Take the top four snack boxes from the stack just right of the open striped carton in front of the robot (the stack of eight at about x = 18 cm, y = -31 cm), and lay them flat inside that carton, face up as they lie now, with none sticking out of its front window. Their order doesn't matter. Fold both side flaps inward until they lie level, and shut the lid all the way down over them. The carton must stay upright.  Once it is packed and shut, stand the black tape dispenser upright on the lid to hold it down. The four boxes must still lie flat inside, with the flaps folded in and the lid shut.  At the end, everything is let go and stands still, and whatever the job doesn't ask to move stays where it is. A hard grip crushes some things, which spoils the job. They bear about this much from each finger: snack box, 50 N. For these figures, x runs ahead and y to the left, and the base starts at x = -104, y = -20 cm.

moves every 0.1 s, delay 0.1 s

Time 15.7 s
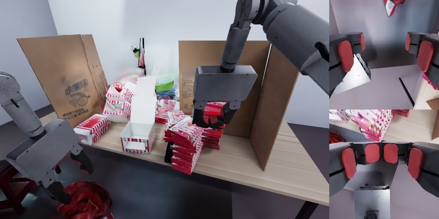C526 R548590395501594535600500497001e572518300 L410637360506598517536482592106e355532293 E500526

R500498500 L500496499
R500498501 L500496500
R500498501e500490501 L500495500e501492502
R500498501e499490501 L500495500e501492502
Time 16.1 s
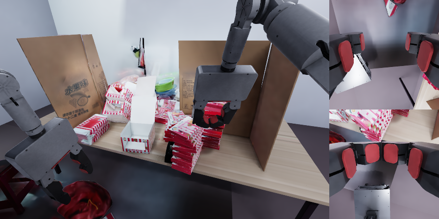C526 R549590395501594535600500497001e572518300 L410636359506598517536482592106e355531293 E500526

R500496500 L500494500
L500496501
L500496500
R500498501 L500496500
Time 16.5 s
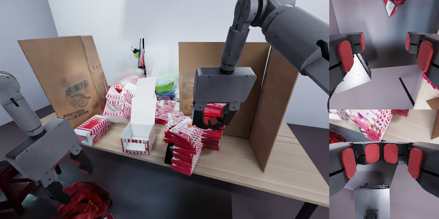C526 R547594396501594534600500497001e569520301 L408638362506598517536482591106e352533296 E500526

R501498501499501500499 L500496500
R500498500 L500496500
L500498500
hold
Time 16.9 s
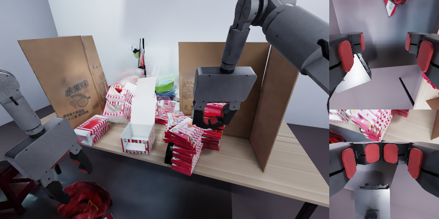C526 R547593397501594535600500496001e569520302 L408637361506598517536482592106e352533296 E500526

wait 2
R500499500500500500499 B505500500
B510499500
B515499501
B519499501
B520498501
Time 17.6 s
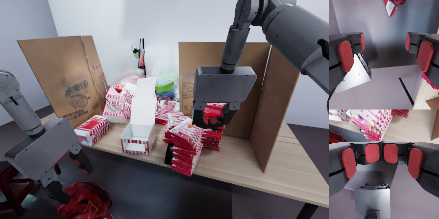C526 R547593397501594535600500496001e569520302 L408637362506598517536482592106e353533297 E500526

B521498501
B521498501
B521498502
B520498502
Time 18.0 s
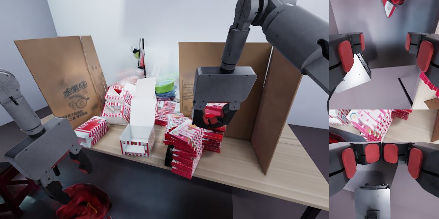C527 R547595393501594535600500497001e570522297 L409639357506598517536482592106e354535291 E500526

B520498501
B520497501
B521497501
B521497502
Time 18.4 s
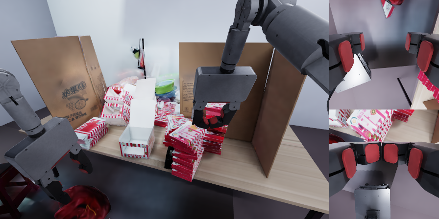C526 R549597396500594535600500498001e573524301 L410641358506598517535482592106e356537292 E500526

B521498502
B521498501
B520498501
B520498501
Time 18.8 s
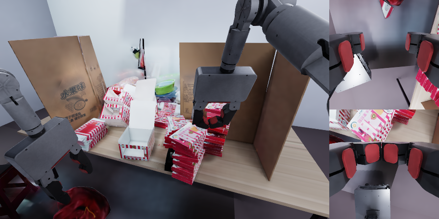C526 R545594394501594535600500497001e569521299 L406638358506598517535482592106e352534292 E500526

B520497502
B521497502
B521497502
B521498502
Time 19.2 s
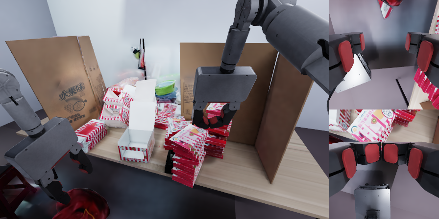C527 R547595394501594535600500497001e570522299 L408639359506598517536482592106e353535293 E500526

B521498502
B521498501
B520498501
B520497501
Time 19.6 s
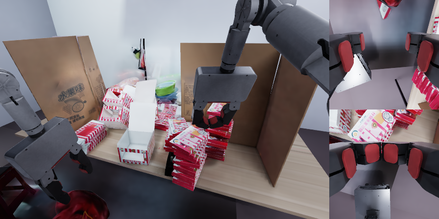C526 R546591397501594535600500497001e569518302 L407635360506598517535482592106e352531294 E500526

B520497502
B521497502
B521498502
B521498501
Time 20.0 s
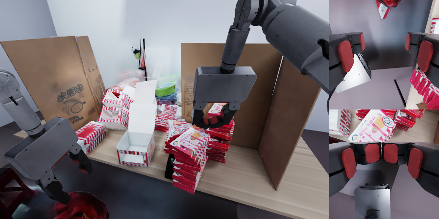C527 R546600396501594535600500496001e568527300 L407644361506598517536482591106e351540295 E500526

B521498501
B520498502
B520497502
B520497502
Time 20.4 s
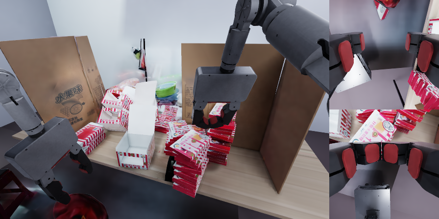C527 R547592394501594535600500496001e570519299 L408636359506598517536482592106e353532293 E500526

B521497502
B521498501
B521498501
B521498501
